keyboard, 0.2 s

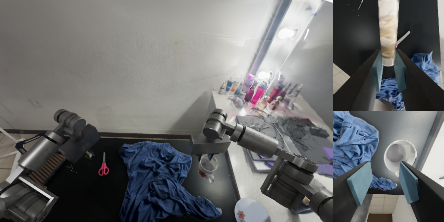R 183 676 359, 0 100 0, 100 0 8, 41. L -360 701 377, 1 100 1, 50 -1 87, 16. Base. Camera 821, 1 72 69, 100 -1 0

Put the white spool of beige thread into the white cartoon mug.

R> d1 r45 s3 L> x16
